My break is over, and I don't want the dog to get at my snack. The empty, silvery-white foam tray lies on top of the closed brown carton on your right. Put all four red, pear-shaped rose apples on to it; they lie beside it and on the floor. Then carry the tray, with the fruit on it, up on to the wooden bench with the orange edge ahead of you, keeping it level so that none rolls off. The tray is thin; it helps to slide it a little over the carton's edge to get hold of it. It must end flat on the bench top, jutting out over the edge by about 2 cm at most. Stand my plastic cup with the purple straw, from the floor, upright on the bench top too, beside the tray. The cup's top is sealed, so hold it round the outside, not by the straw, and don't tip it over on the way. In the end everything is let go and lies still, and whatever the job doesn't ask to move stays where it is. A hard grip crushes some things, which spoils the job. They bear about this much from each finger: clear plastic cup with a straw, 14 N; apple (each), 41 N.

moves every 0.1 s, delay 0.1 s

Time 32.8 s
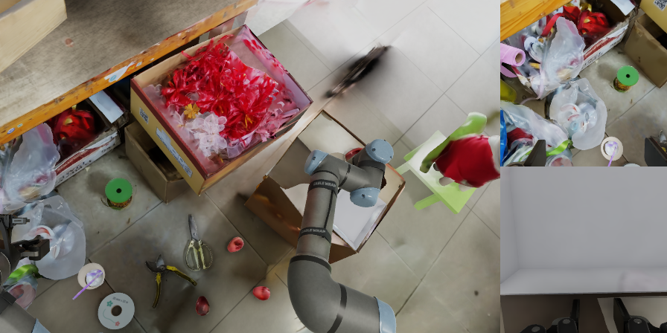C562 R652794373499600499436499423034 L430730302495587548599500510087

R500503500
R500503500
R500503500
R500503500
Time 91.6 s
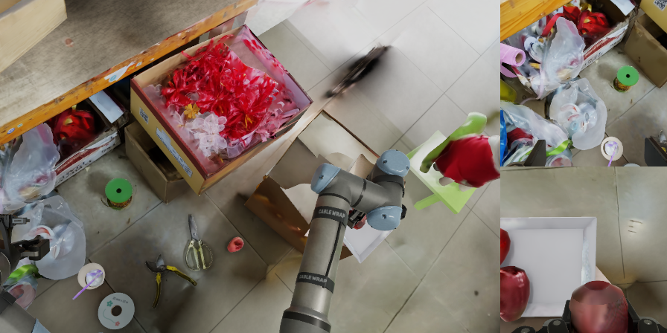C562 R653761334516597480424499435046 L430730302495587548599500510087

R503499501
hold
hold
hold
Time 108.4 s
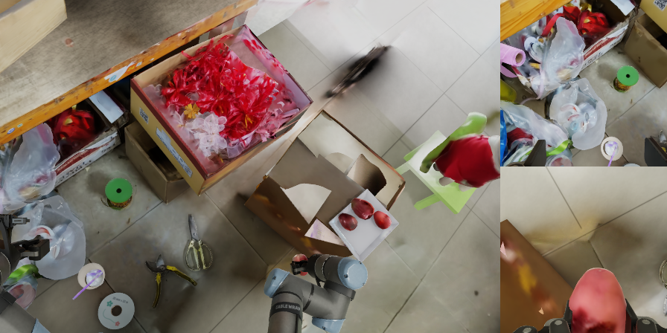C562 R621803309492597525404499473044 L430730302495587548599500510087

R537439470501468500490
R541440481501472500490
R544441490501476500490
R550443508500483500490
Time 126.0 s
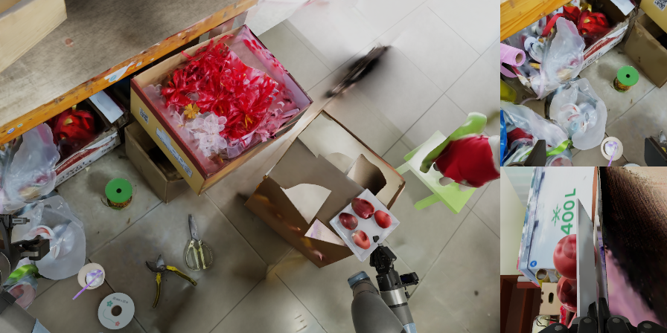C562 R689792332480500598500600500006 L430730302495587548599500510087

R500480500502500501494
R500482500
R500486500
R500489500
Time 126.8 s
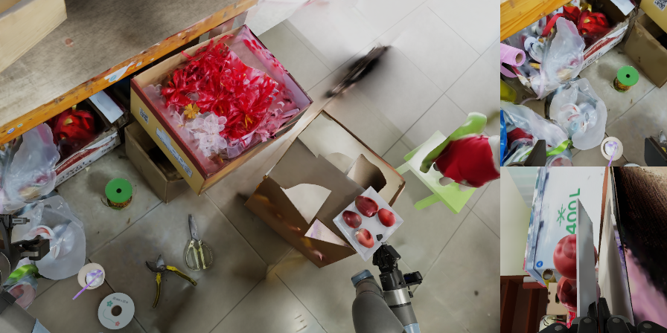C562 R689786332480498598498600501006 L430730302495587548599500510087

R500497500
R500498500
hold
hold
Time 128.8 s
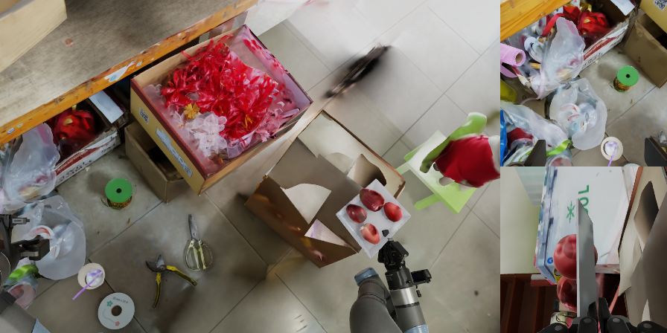C562 R682766331480498598497600502006 L430730302495587548599500510087

R433451493
R429452495
R426453497
R425453501
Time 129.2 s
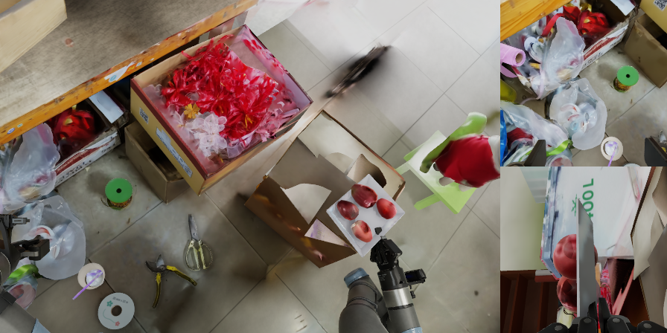C562 R665752329480498598496600502006 L430730302495587548599500510087

R425453505
R424453510500499500494
R424453513
R424453516
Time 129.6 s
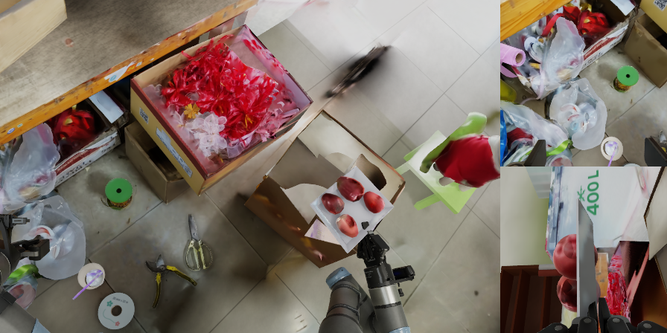C562 R650742329480498598496600502006 L430730302495587548599500510087

R424453519500498500494
R424453520
R424453521
R424453521
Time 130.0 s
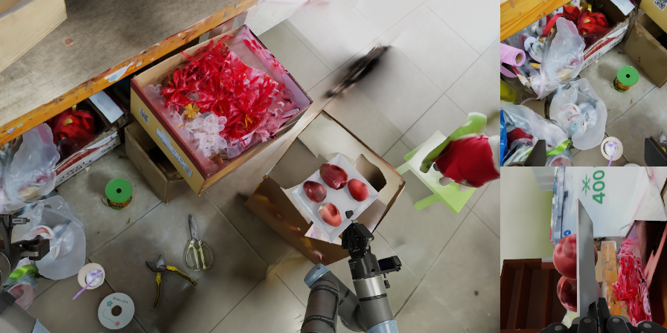C562 R631730332479497598496600502006 L430730302495587548599500510087

R424453522500498500494
R424453522
R424453522
R424453522500498500494
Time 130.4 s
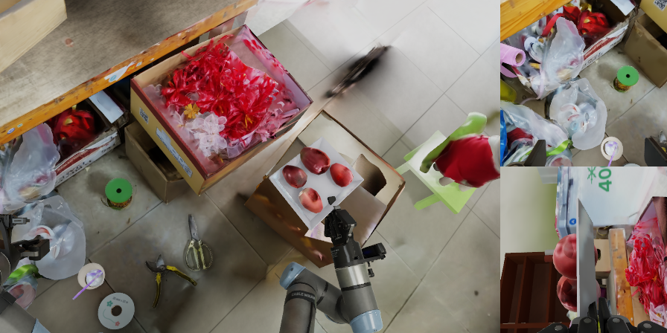C562 R612718337478497597496600502006 L430730302495587548599500510087

R424453521
R426455520
R429456520500498500494
R435460518
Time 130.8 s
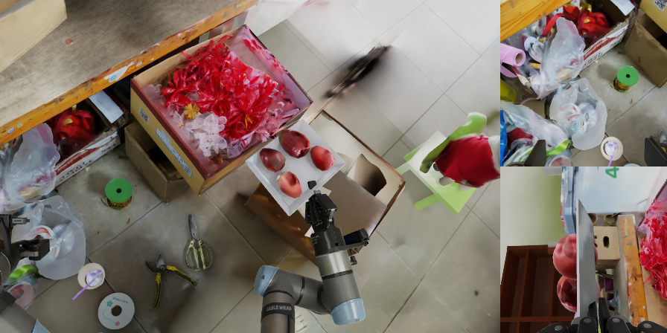C562 R592705342476497597496600502006 L430730302495587548599500510087

R441463517
R451468514
R458473512
R469480509
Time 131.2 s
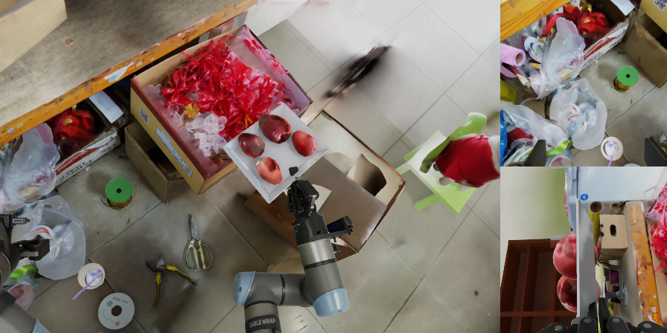C562 R577696346475497597496600502006 L430730302495587548599500510087

R477485507
R485491504
R491495503
R495497502
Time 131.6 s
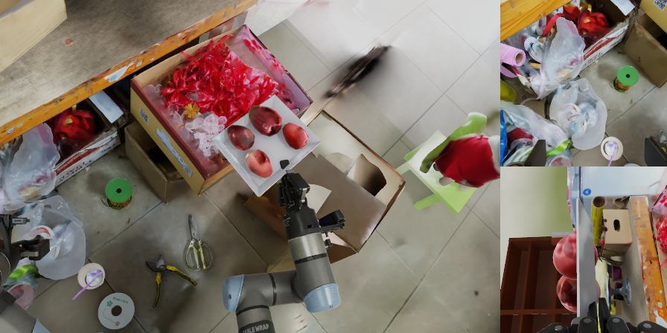C562 R571692347475497597496600502006 L430730302495587548599500510087

R498499501
hold
hold
hold
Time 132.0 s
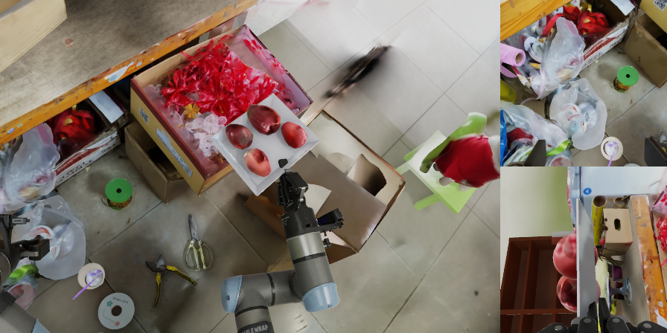C562 R570691348475497597496600502006 L430730302495587548599500510087

R498499505
R493498518
R485496537
R474495561
R459496585
R443501607
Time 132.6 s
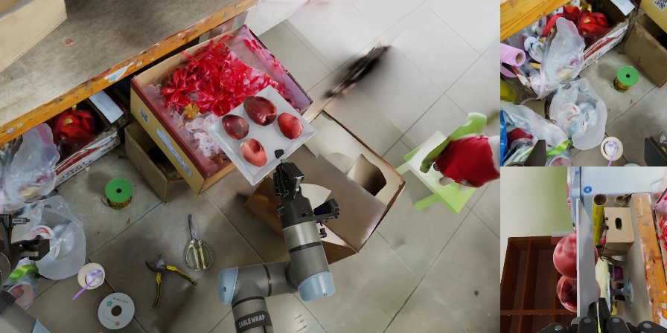C562 R566690355475497597496600502006 L430730302495587548599500510087

R451503589
R436511600
R419522609
R431520588
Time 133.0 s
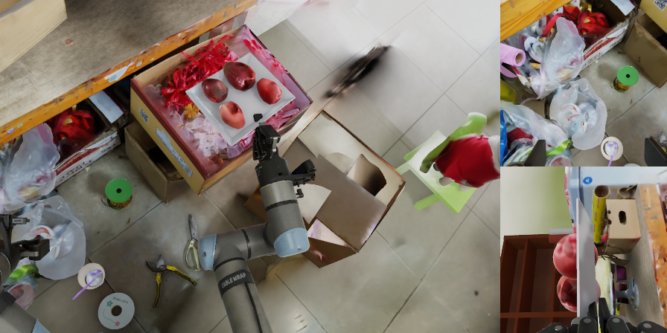C562 R553691378475497597496600502006 L430730302495587548599500510087

R412532597
R432527570
R412540580
R392555584
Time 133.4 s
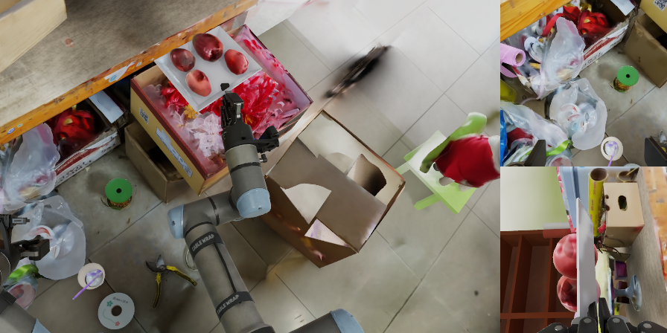C562 R535696398475497597496600502006 L430730302495587548599500510087

R409548568
R392563569
R420549548
R406561547
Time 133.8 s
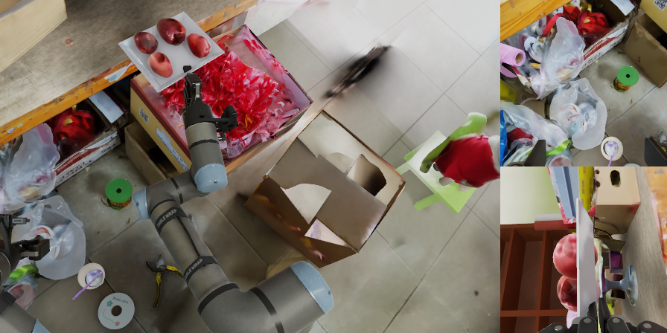C562 R509708417475497597497600502006 L430730302495587548599500510087

R396572543499499500494
R415560533
R410567529
R415566522
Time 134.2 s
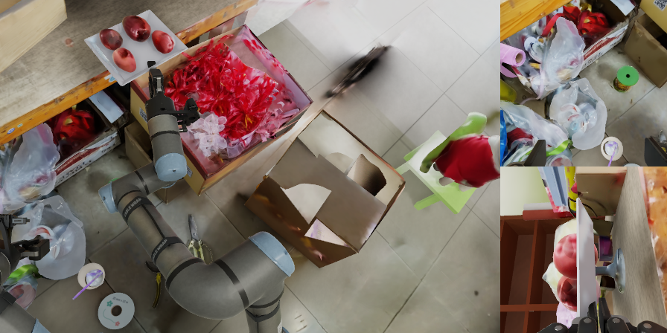C562 R486723426475497597497600502006 L430730302495587548599500510087

R422563517
R437553511
R457537507
R475523503
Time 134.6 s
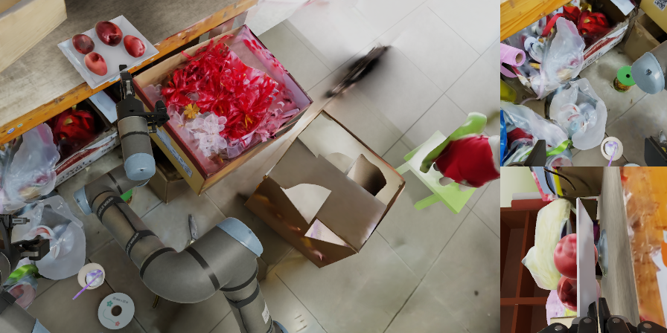C562 R468737430474498597497600501006 L430730302495587548599500510087

R487513502
R494507501
R498504501
R499503500
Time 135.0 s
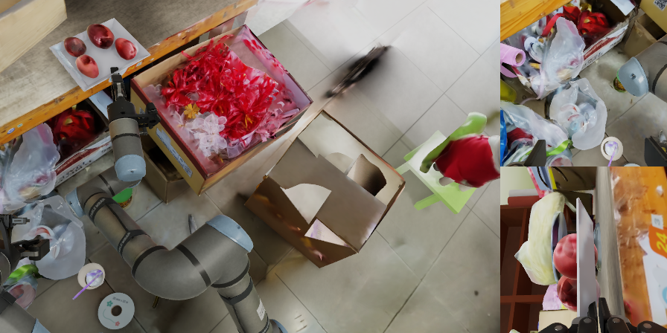C562 R463741430474498597497600501006 L430730302495587548599500510087

hold
hold
hold
hold
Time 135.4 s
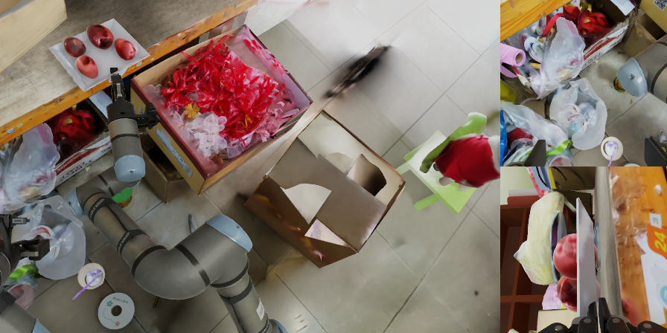C562 R463742430474498597497600501006 L430730302495587548599500510087

hold
R500502501
R498503503
R496506505
R495508507500500499494
R495510506
R496511505
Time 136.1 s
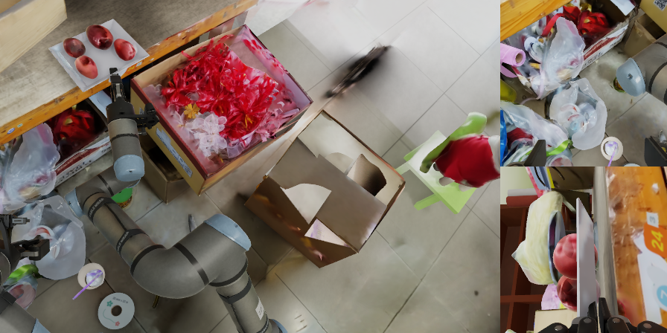C562 R462743431474498597497600501006 L430730302495587548599500510087

R497511504
R498510502
R499507501
R500504501
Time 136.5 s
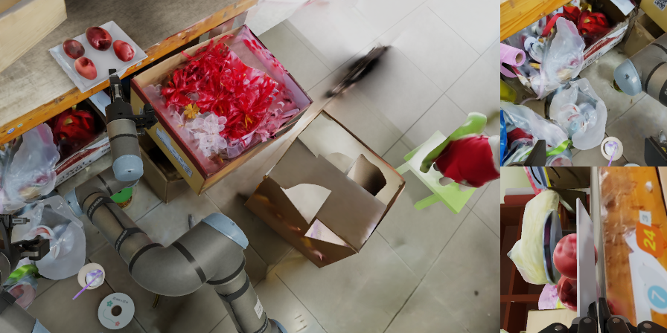C562 R461746432474498597498600501006 L430730302495587548599500510087

R500502501500500500520
R500501501500500500520
R500500501499500500520
R500500500499500500520
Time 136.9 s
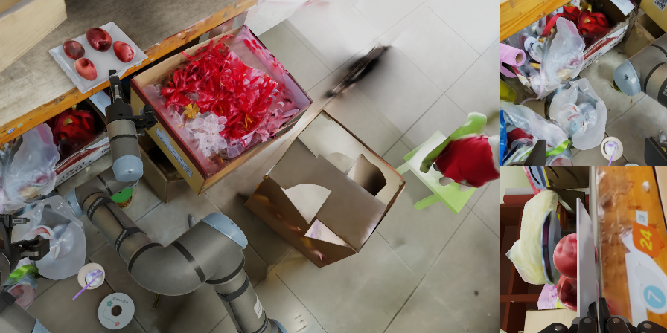C562 R461747432474498597497600501010 L430730302495587548599500510087

R500500500499500500513
hold
hold
R500498500
